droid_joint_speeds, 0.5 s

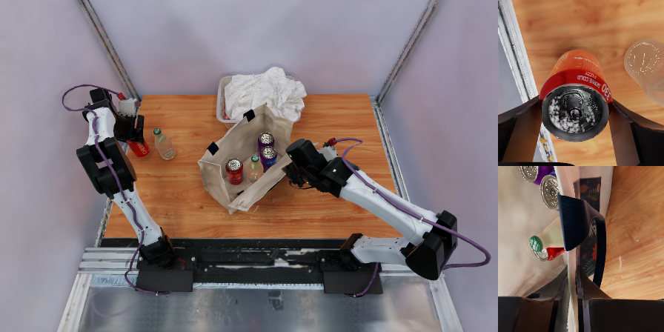R joints 47 69 60 -44 22 90, 246 -92 205, 65 14 -74, -55 -57 -60, 5. L joints 25 120 104 -52 14 31, 430 482 109, 42 -7 -91, -14 -99 1, 66. Camera -184 13 970, 50 2 -87, 1 -100 -2

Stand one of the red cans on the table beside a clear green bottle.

[0.00, 0.00, 0.00, 0.00, 0.00, 0.00, 1.00, 0.00, 0.00, -0.18, 0.18, 0.00, 0.00, 0.71]
